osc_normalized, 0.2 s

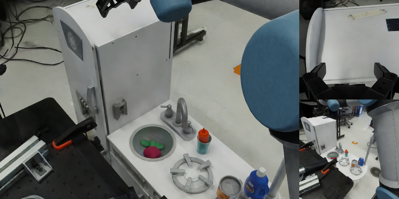R 839 -3 458, 58 3 -82, 0 -100 -4, 85. Camera 118 403 914, 58 -41 -70, -58 -81 0

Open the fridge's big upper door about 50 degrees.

[0.179, 0.068, -0.089, -0.027, -0.079, 0.086, -1.00]
